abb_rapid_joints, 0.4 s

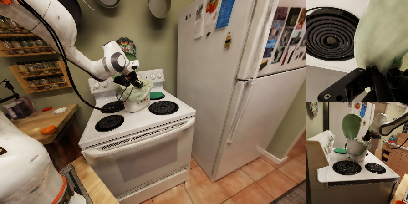R joints 13 -7 -1 -133 -19 156 35, 601 120 173, 50 -2 -86, 13 99 5, 8. Camera 98 -396 394, 70 57 -42, 60 -80 -9
MoveAbsJ [13.3,-6.7,-1.3,-132.9,-18.6,156.5,35.2], vmax, fine, tool0;
g_MoveTo 8.1;

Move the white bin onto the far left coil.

MoveAbsJ [13.9,-8.7,-1.5,-132.4,-15.7,154.6,33.6], vmax, fine, tool0;
g_MoveTo 0.2;
